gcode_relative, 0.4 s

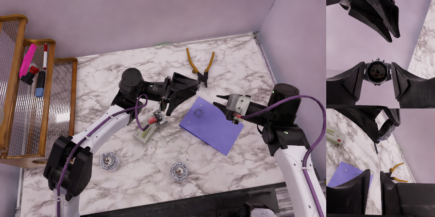R 362 -208 252, 52 82 -25, 79 -33 52, 18. L 394 -127 275, -29 -96 4, -11 0 -99, 50. Camera 74 -24 891, 39 -1 -92, -6 -100 -1

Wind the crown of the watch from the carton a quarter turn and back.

T1 G91 G1 X11.2 Y17.4 Z29.7 A3.5 B1.2 C2.3 S18.0
T2 G91 G1 X7.4 Y14.5 Z24.5 A-6.4 B-14.9 C1.7 S7.8
